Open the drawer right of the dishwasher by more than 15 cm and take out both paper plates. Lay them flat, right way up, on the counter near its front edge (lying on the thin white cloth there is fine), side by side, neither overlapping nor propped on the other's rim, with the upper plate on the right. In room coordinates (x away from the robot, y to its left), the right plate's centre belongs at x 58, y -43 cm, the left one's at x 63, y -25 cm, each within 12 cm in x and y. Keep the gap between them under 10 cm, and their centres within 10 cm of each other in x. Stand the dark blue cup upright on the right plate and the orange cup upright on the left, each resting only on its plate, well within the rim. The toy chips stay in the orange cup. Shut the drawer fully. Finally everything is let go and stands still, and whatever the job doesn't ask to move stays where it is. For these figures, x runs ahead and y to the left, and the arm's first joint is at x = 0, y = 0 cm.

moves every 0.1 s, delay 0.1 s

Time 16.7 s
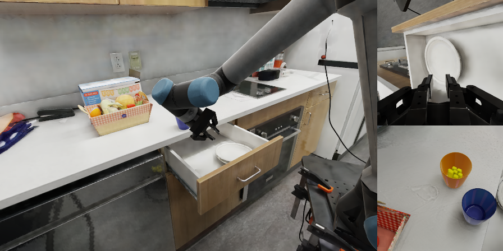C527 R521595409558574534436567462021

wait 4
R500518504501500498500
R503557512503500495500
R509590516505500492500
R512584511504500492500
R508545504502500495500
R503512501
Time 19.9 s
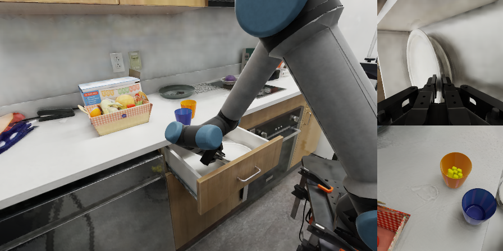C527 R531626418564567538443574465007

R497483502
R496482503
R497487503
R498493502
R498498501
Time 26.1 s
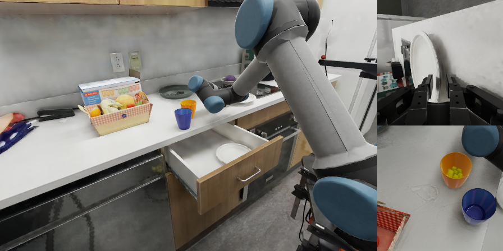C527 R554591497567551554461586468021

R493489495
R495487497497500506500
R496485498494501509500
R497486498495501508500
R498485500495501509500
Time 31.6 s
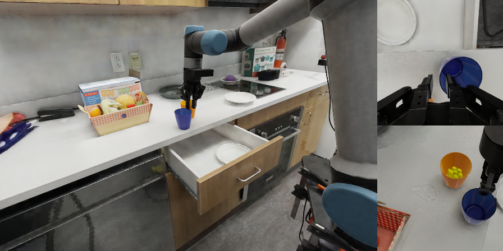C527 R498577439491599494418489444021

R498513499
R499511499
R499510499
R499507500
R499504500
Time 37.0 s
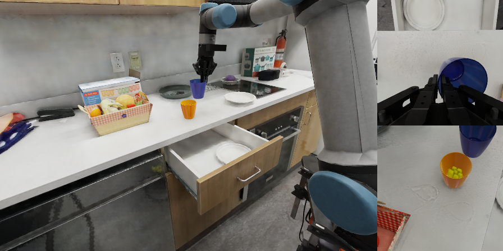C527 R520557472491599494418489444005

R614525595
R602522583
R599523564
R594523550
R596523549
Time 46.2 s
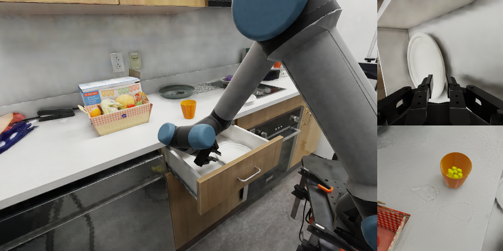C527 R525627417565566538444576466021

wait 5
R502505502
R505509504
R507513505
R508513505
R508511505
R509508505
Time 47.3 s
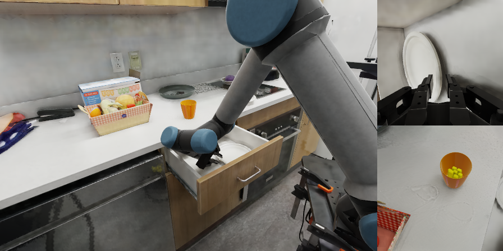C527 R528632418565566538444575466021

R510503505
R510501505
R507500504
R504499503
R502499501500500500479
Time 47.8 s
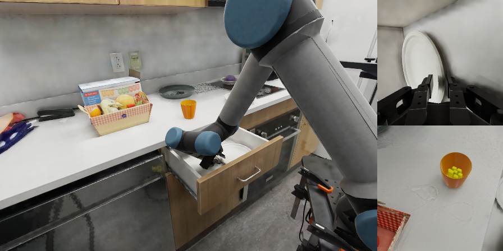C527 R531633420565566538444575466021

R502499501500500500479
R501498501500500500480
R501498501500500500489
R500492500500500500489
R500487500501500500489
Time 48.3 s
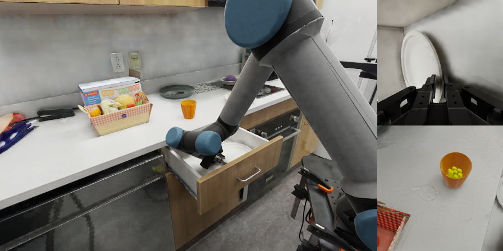C527 R531633420565566538444575466011

R499482499
R499483498
R498483496
R498483496
R498489497
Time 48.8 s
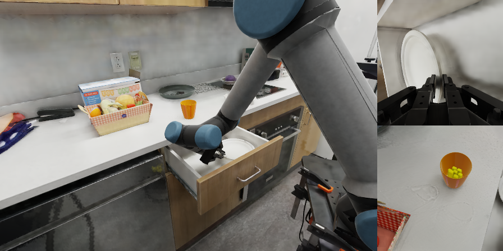C527 R531626420565565539444576466011

R499494498
hold
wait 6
R499490500499499500490
R498464500498497501490
R499430498498494503490
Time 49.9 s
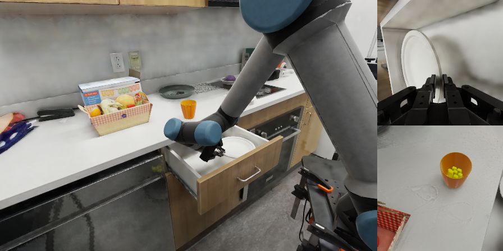C527 R530620419564566539444575465011

R503407493498492504490
R509402488498491504490
R512415485498492503490
R511443488498494502490
R506475494
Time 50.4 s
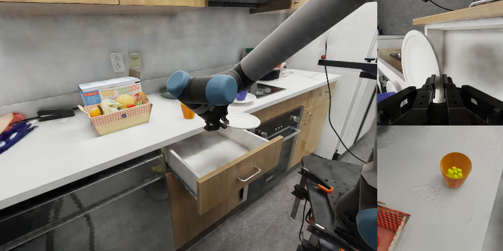C527 R533584415556570544445571457011

R502495499
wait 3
R499501503
R495503510500498501490
R490505521500495501490
R485508532499491502490
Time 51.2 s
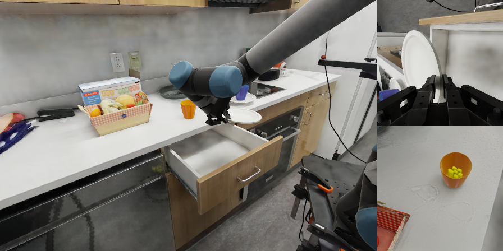C527 R532581417553571546446570454011

R482509541499489501490
R481509548500487501490
R482509553501486500490
R484508555502485500490
R486508555502485499490
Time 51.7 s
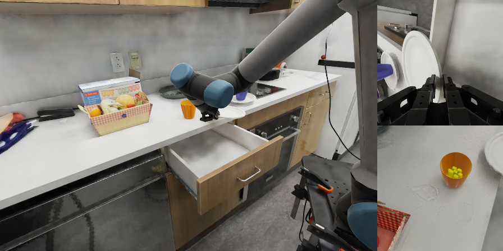C527 R525584435543572554454569444011

R489506553504485498490
R492505549504486496490
R495504544505487496490
R497503536504490496490
R499502528503493497490
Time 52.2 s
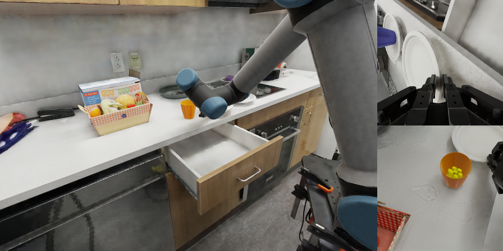C527 R521587457533567567471574440011

R500500517502496498490
R500500509
R500500503
hold
hold
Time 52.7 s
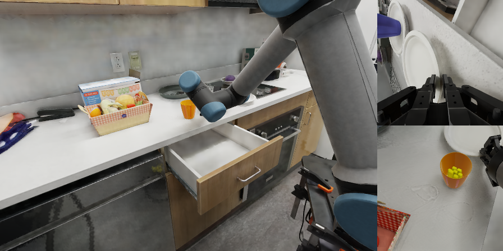C527 R521587462531564570475577441011

hold
R500505501
R500509501
R500511501
R500511500
R500509500
R500508500
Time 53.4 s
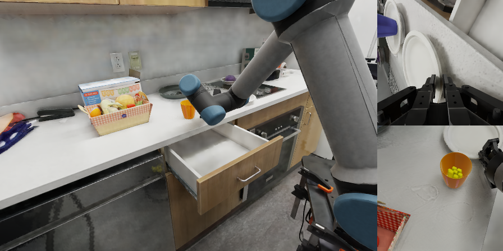C527 R521591463531564570475577441011

R500505500
R500503499
R500501499500500500514
R500500499500500500510
R500500499500500500510
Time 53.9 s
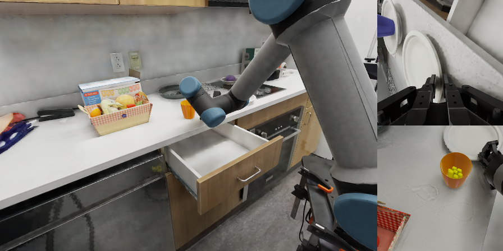C527 R521592463531564570475577441015

hold
R498496495
R496491491
R496492492
R497491493499501501500
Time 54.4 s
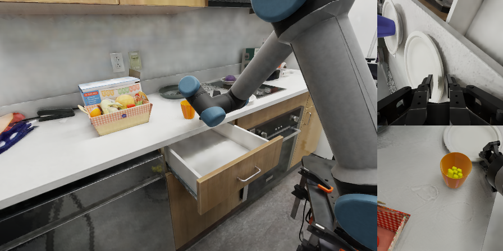C527 R520591461531564570475576440021

R497489492498501502500
R497489493
R497488496496503504500
R498487497493505506500
R498487498495504505500
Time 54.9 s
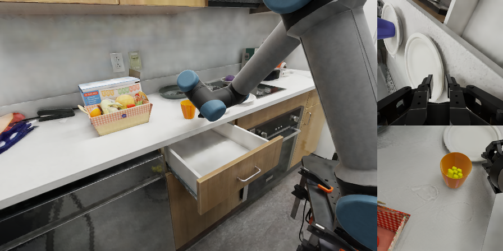C527 R519588458531569566471573438021

R499487499494505506500
R499486500492506507500
R499486500493506507500
R499486500493505507500
R500485500492506508500
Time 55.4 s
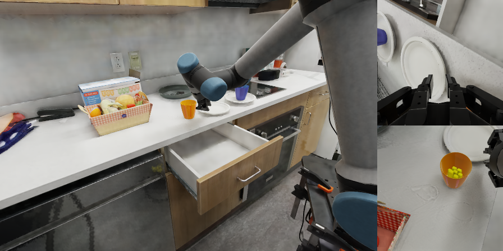C527 R519583457529579555459562433021

R500486500493506507500
R499485500493506507500
R499484500492507508500
R499485501493505507500
R499486500493505507500
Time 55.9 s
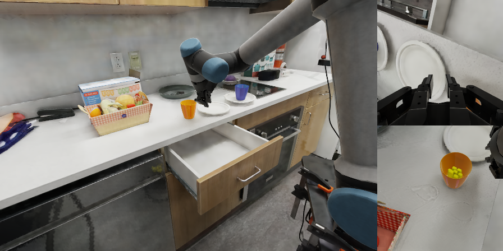C527 R519577457523589540445546430021

R499485500492506507500
R500485501494506507500
R500485501493506507500
R500484500492506508500
R499486500493506507500
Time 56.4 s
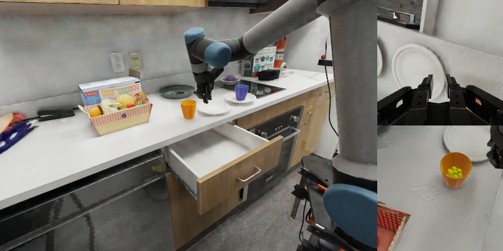C527 R519573456517594529437533430021

R500492500498503503500
R500496501
R500496501
R500497501
R500497500
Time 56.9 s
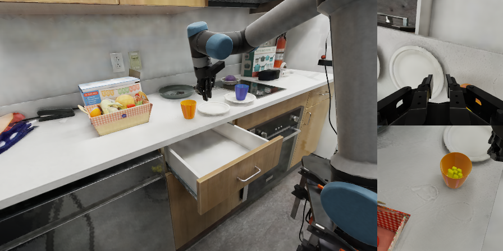C527 R518571456515596524433528431021

R500498500
hold
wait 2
R496500505497501502500
R485501514491505508500
R474502526483511514500
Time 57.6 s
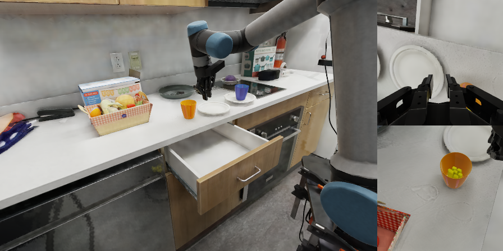C527 R517570457513597522432525431021

R469501531479515518500
R472499530479515517500
R481498521485511512500
R491500511492506506500
R499503503498502501500
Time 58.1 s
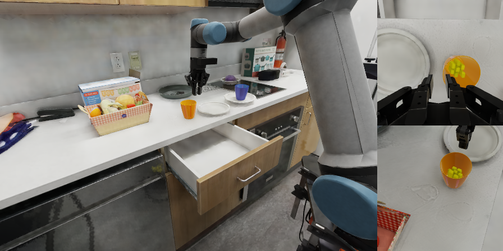C527 R506569469491599494418490444021

R501503500
R501503500
R500503500
R500503500
R500502500
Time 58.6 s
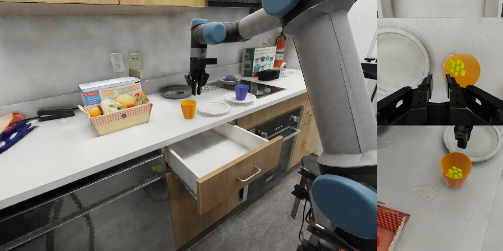C527 R506569469492600495417490445021

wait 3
R498506498
R496511497
R495514496
R495514496
R496515497
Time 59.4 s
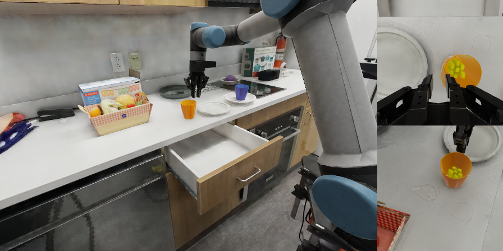C527 R505573468492600494417490445021

R497516497
R498511498
R498509498
R498509499
R498510499
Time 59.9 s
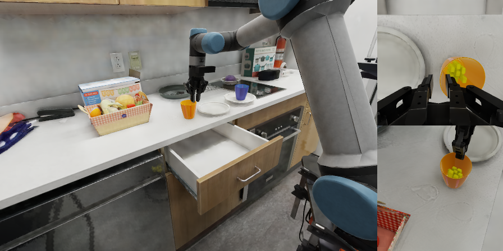C527 R504578467492600494417490445021

R498509499
R499506499
R499504499
R499502499499500500479
R499501499499500500479
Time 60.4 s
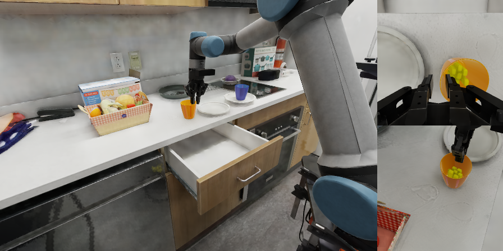C527 R504580467492599494417490445021

R499500499500500500480
R500499500500500500495
R500499500
R500498500
R500493500
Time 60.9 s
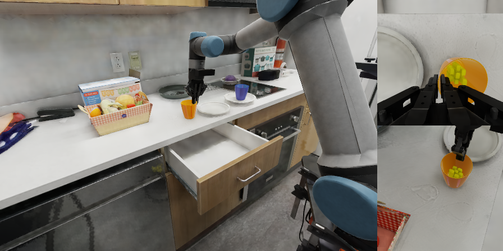C527 R504581467492599493417490445004

R501488499
R502485497
R503484496
R504483495
R505484494
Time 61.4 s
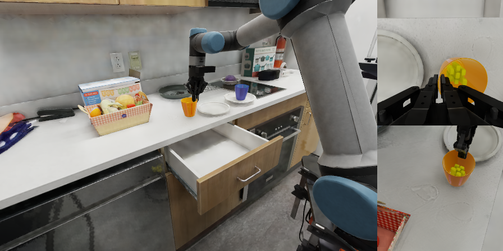C527 R504576465492599493417489445004

R504489496
R502494499
R501497501
R501497501
R501497500
R501497501
R501497501
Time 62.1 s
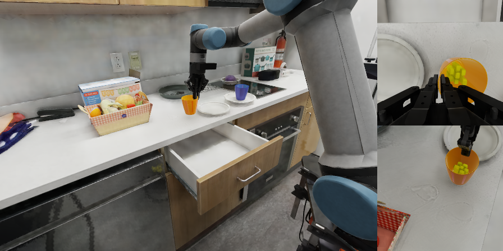C527 R505573464492599493417489445004

hold
hold
hold
R518498515
R559496547
R599494573
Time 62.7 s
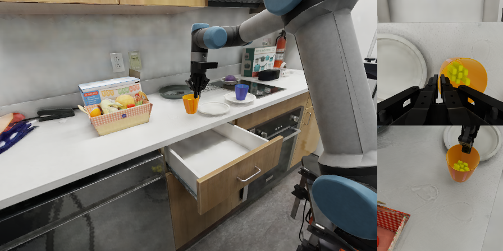C527 R509573468492599494417490445004

R596496565
R553499533
R515502509
R500502500
R500502500
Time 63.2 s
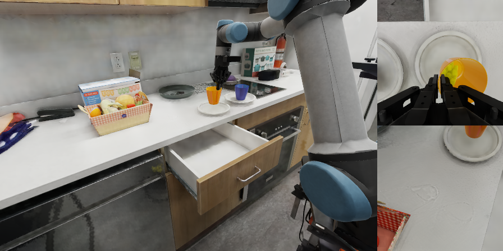C527 R537571487492599494417490445004

R499502500
R499502500
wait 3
R500507500
R500512500
R500516500
R500515499
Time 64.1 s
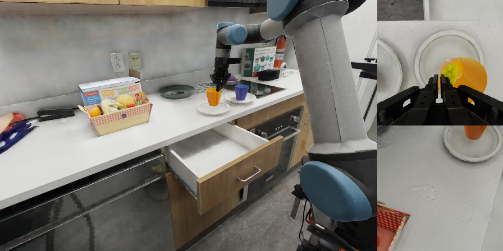C527 R536574487492599494417490445004

R500514499
R500513499
R500512500
R500510499
R500507499
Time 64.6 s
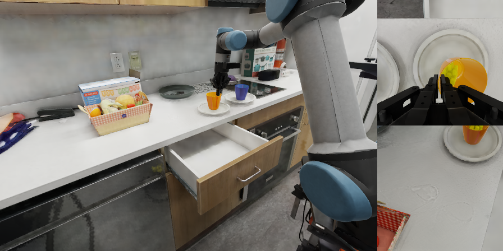C527 R536579487492599494417490445004

R500504499
R500502500500500500517
R500502500500500500517
R500501500500500500517
R500500499500500500506
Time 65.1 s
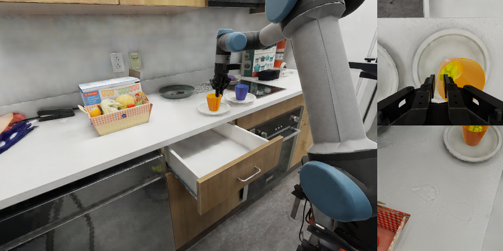C527 R536580487492599494417490445018

R500495500
R501490500
R501485501
R501483501
R501481502
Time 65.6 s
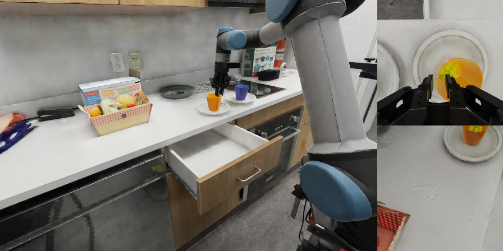C527 R537577487492599493417489445021

R502481502
R502480502
R501481502
R501485502
R501491501
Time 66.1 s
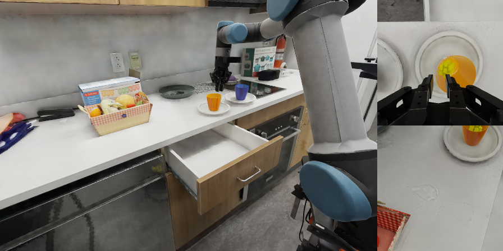C527 R537571487492599493417489445021

R501494501
R501495501
R501495501
R501495501
R501496501
R500498500
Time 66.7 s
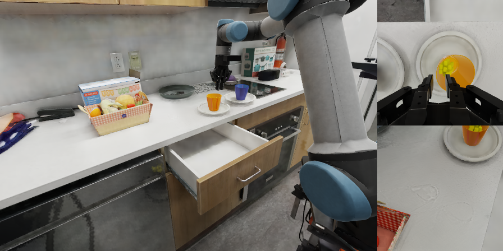C527 R537570487492599494417489445021

hold
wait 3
R500500498
R501500490
R502499479
R502500467501500499500
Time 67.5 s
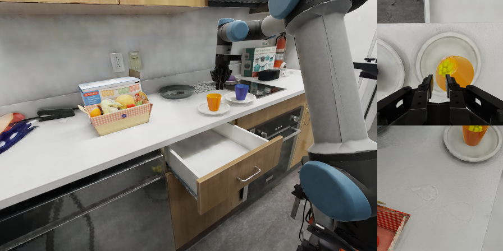C527 R537569484492599494417490445021

R503500456
R504503446
R507505436501499499500
R508509428501499498500
R510512421
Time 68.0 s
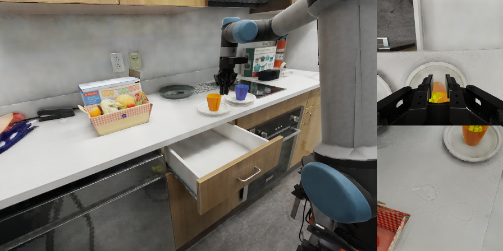C527 R540570459494600496417492444021

R512516417501500498500
R515521413
R517525411501500498500
R518529411501500498500
R518532413502500497500
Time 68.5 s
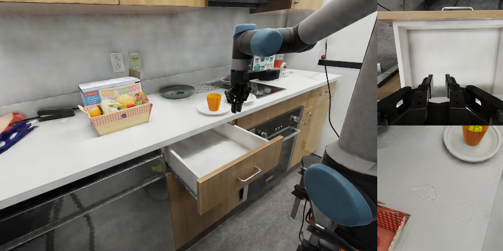C527 R547580420497600497417496444021

R519534418
R519535424
R518535431501500499500
R516532440
R513527451
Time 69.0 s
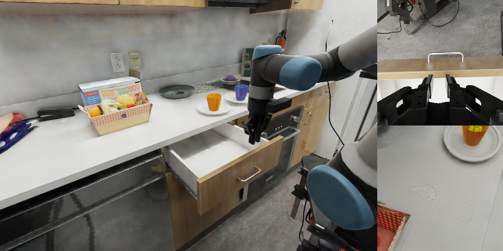C527 R555593389499600499417499444021

R510521464500500499500
R506513478
R503507490
R500502496
R500502498
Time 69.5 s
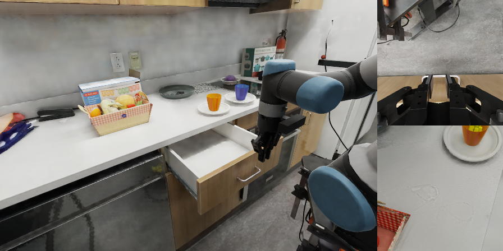C527 R559600377500600500417500444021

R500501498
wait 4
R500505501
R499514503
R498526506
R498537506
R498544504
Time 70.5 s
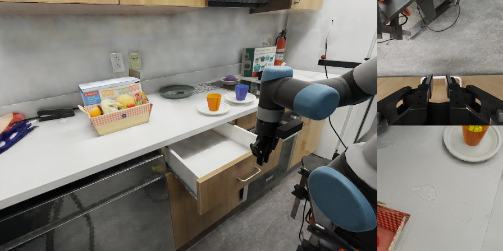C527 R558606378500600500417500444021

R500547500
R501544497
R502538494
R502529493
R502519494
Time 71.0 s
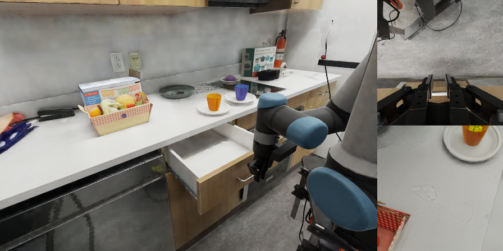C527 R558626377500600500417500444021

R501509496
R500502499
R500500500
hold
hold
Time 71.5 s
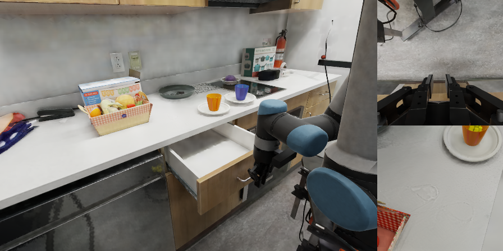C527 R559629377500600500417500444021

hold
R497500504
R494500509
R492500513
R491500513
R491500513501500501500
R490500514
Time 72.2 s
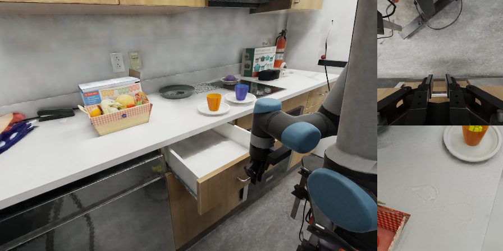C527 R556629381500600500417500444021

R490500515503500502500
R489500516503500502500
R490500515503500502500
R490499515503500502500
R490499515503500502500
